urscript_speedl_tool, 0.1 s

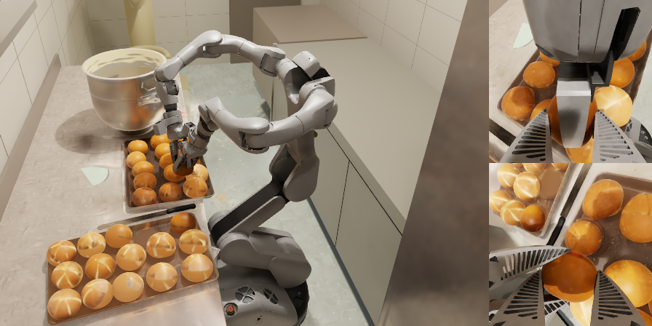R -275 1095 1587, 17 89 -42, -65 42 63, 95. L -266 1099 1575, -42 87 25, 74 17 66, 80. Base. Camera 1227, 0 56 83, 100 0 0

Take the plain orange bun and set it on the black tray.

speedl(in_tool([0.006, -0.013, -0.040, 0.00, 0.00, 0.00]), a=5) # right
rq_move(32) # right
speedl(in_tool([0.000, 0.000, 0.000, 0.00, 0.00, 0.00]), a=5) # left
rq_move(88) # left
set_base([0.000, 0.000, 0.00])
